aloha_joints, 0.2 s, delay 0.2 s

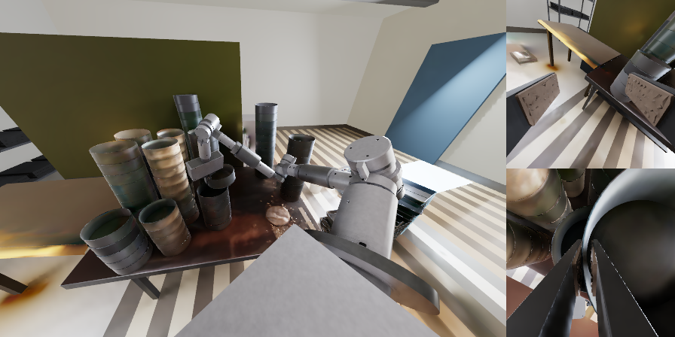R joints 154 -77 -101 -84 36 117 37, 641 -237 313, 35 -6 -93, 1 -100 7, 6. L joints 132 127 -77 -136 1 28 -8, 437 431 262, 93 -2 -38, 10 -95 31, 78. Torso joints 260. Base. Head -40 32. Camera 62 -36 747, 64 -55 -54, -65 -76 1
[2.295, 2.211, -1.350, -2.382, 0.011, 0.489, -0.140, 1.00, 2.695, -1.339, -1.763, -1.472, 0.624, 2.039, 0.650, 0.08, 0.260, 0.000, 0.000, 0.000, -0.699, 0.559]

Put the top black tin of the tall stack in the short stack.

[2.295, 2.211, -1.350, -2.382, 0.011, 0.489, -0.140, 1.00, 2.738, -1.442, -1.783, -1.391, 0.508, 2.030, 0.637, 0.00, 0.260, 0.000, 0.000, 0.001, -0.698, 0.558]
